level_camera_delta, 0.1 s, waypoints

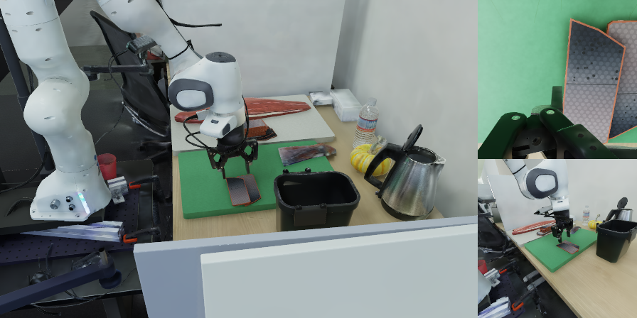R -7 660 872, 10 99 2, 97 -10 22, 66. Camera 741, 0 57 82, 100 0 0

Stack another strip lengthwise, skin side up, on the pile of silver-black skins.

R499501491500506500499
